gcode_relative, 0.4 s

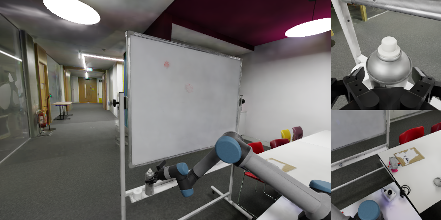R 719 525 42, 71 50 -50, 58 -82 0, 85. Camera -96 881 654, 86 -49 -13, -49 -87 3

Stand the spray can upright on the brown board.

G91 G1 X-0.9 Y-1.1 Z1.8 A0.0 B-0.1 C-0.3 S44.6
